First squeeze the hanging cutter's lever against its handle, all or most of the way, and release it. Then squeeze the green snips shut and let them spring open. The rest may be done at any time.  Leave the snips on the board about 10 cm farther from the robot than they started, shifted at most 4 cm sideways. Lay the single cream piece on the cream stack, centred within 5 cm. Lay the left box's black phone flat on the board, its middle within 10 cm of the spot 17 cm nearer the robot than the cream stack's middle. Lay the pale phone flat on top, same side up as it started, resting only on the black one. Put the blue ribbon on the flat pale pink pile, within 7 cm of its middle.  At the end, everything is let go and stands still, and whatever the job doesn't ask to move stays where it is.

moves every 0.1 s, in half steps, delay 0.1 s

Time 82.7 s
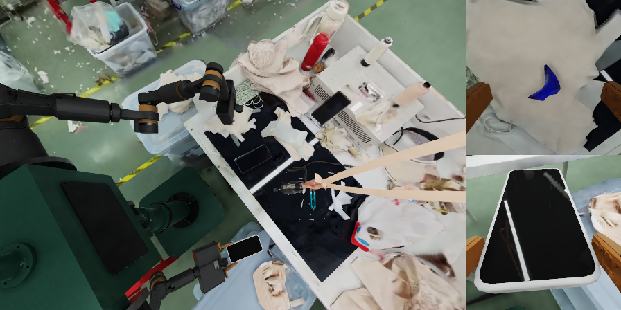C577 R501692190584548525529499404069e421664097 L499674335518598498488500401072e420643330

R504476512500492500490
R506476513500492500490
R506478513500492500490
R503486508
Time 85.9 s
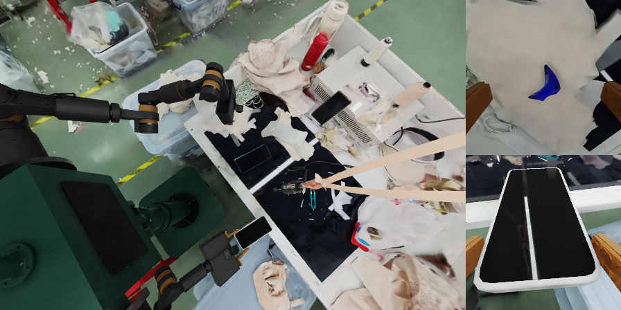C577 R511679206577549541547499412069e426675112 L499674335518598498488500401072e420643330

hold
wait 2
R500502510502496499490e510506500
R501508539503492500490e527522518
R502512575504488502490e548540547
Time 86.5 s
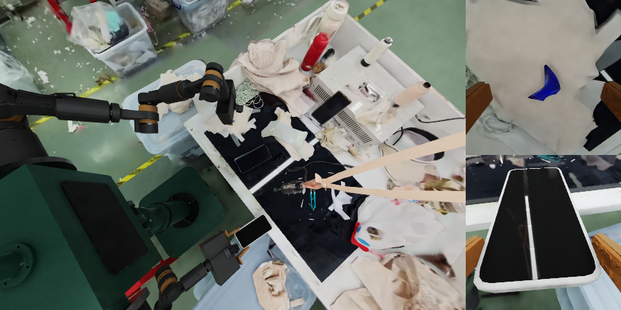C577 R511680209576549543549500413069e430678115 L499674335518598498488500401072e420643330

R503512608507482503490e570552568
R504508630507478500490e588552582
R509500641506476498490e601548595
R512494641503476498490e608538605
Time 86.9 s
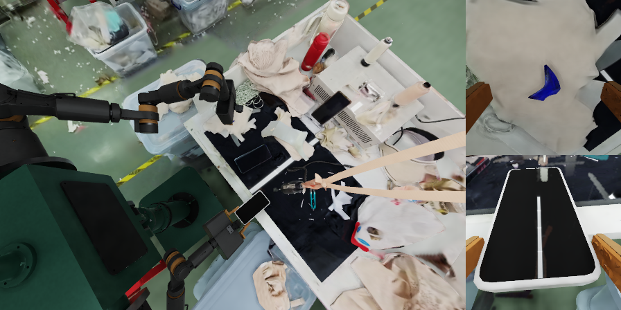C577 R511683236567548556562505422070e447687131 L499674335518598498488500401072e420643330

R513488633499478496490e607522603
R517480621498480494490e604510598
R513480598497482495490e588498582
R511482571497488495490e566494561
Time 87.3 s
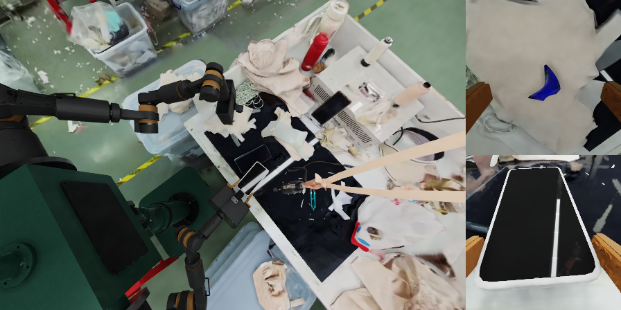C577 R514681261559548565574502432070e466691149 L499674335518598498488500401072e420643330

R507486541498494497490e538494537
R504494517e513498515
R502498503
hold
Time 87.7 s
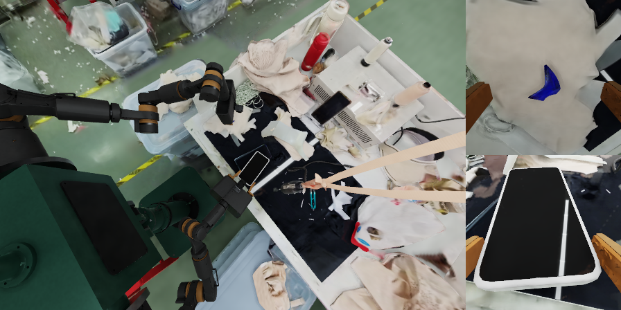C577 R515679267557548566576500435070e472690157 L499674335518598498488500401072e420643330

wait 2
R498500511500508500490
R496500522500516500490
R494500526501516502490
R495502528501516502490
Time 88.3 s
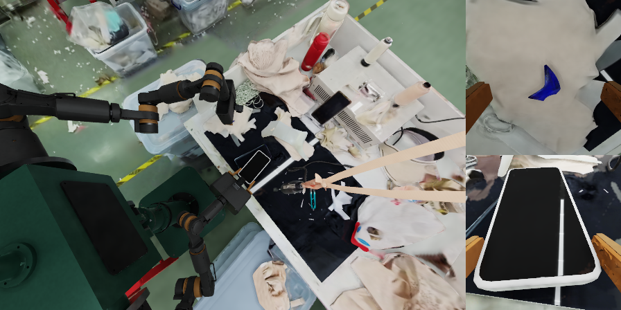C577 R515679269562548562570500429070e470689161 L499674335518598498488500401072e420643330

R495504528500518500490
R495504528500518500490
R496504525500514500490
R495502523500514500490
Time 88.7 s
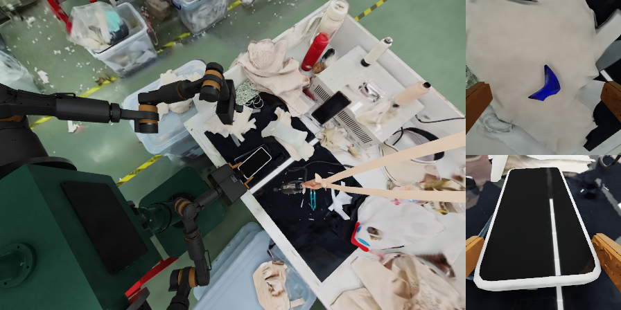C577 R514680276571548552559500419070e465686172 L499674335518598498488500401072e420643330

R496506525500516500490
R495508528500516500490
R497506520500512500490
R497510517500512500490
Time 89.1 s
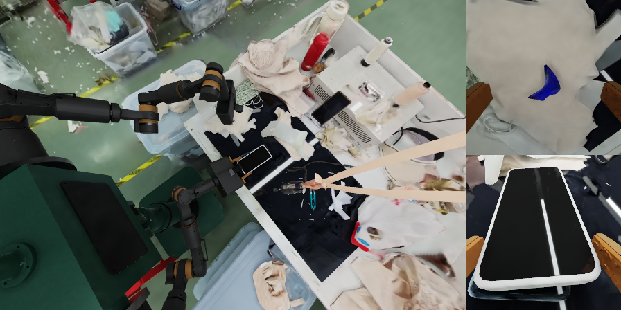C577 R513681281576548544550500413070e462683180 L499674335518598498488500401072e420643330

R497514520500514500490
R496510515500508500490
R498508504
R500512500
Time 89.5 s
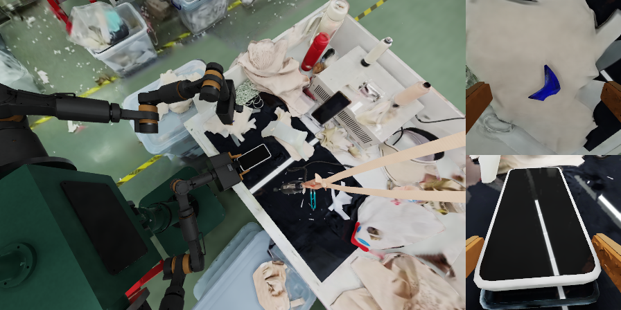C577 R513683283579547539544501410070e461680184 L499674335518598498488500401072e420643330

R500512500
R500510500
R500508500
R500504500
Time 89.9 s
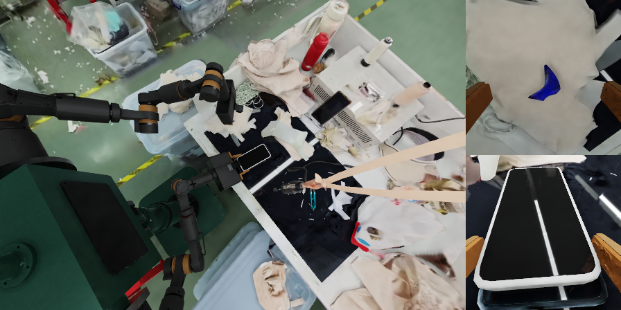C577 R513685284579547539544501410070e461681184 L499674335518598498488500401072e420643330

R500502500500500500514
hold
hold
hold
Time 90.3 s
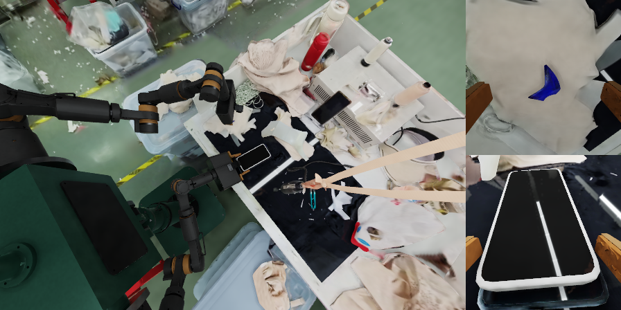C577 R513685284579547540544501410075e461681184 L499674335518598498488500401072e420643330

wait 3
R502496499
R502490499
R499484498
R497480500
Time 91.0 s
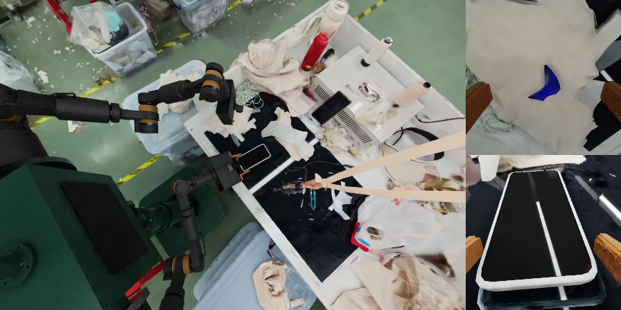C577 R513684283579547539544501410074e461680184 L499674335518598498488500401072e420643330

R497476500
R494472499
R497484500
R497482500
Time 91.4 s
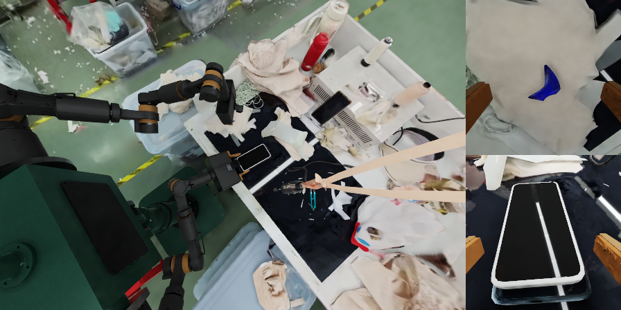C577 R512679283579547540545501410074e460680185 L499674335518598498488500401072e420643330

R496476498
R496480501
R494480499
R495474496
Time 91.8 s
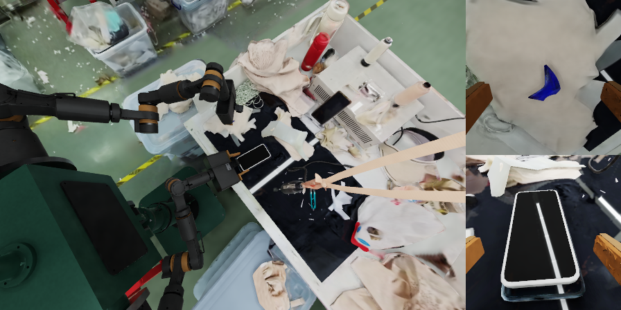C577 R511675282579547539545501410074e460679187 L499674335518598498488500401072e420643330

R494476499
R497488500
hold
hold
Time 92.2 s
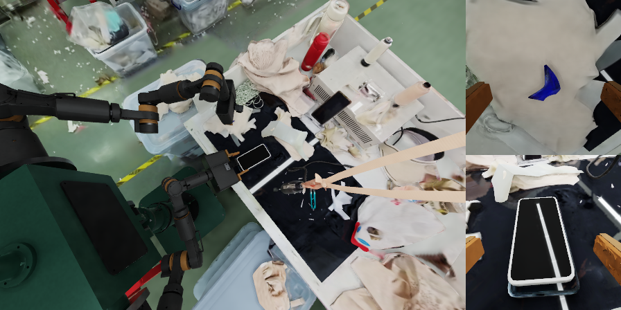C577 R510672282579547540545501411074e459678188 L499674335518598498488500401072e420643330

hold
hold
hold
hold
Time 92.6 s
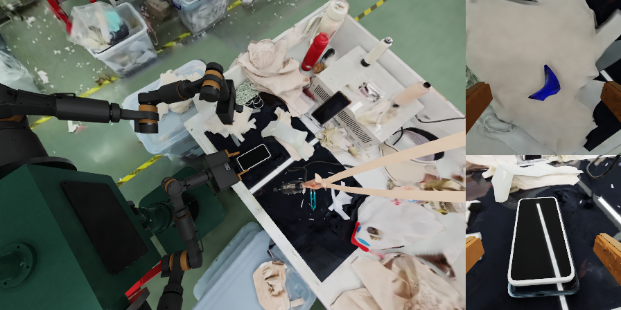C577 R510672282579547540545501411074e459678188 L499674335518598498488500401072e420643330

hold
hold
hold
hold
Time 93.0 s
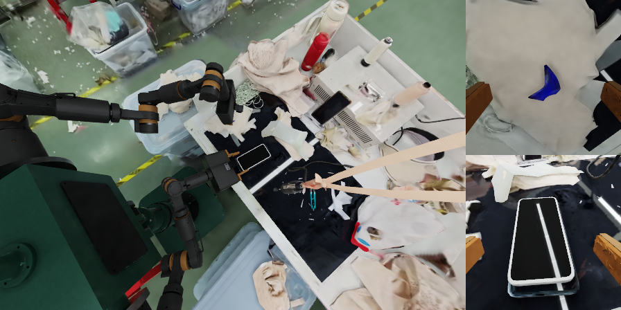C577 R510672282579547540545501411074e459678188 L499674335518598498488500401072e420643330

hold
hold
hold
